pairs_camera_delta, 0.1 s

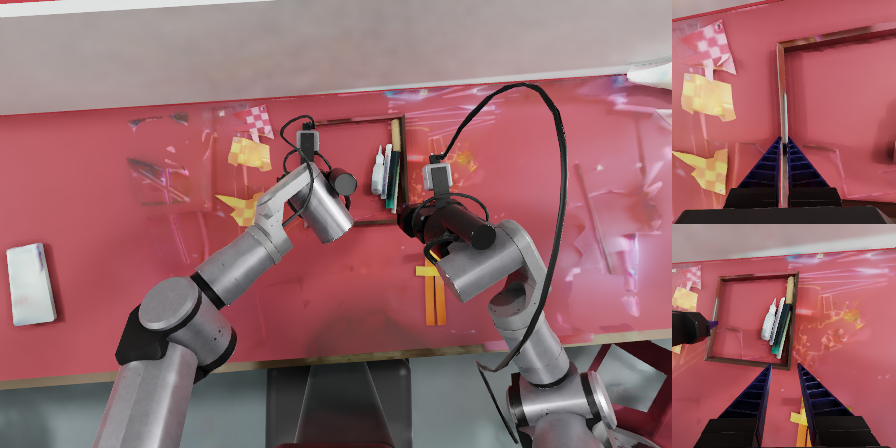R 157 -38 864, -19 -37 91, 98 -14 15, 39. L -64 -95 962, -11 -26 96, 99 -1 11, 11. Camera 964, 1 -10 -100

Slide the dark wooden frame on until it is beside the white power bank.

R: position x=+0 y=+0 z=+0 grip=+1 | L: position x=-1 y=-1 z=+0 rotation rx=+0.1 ry=-0.3 rz=+0.2 grip=-5
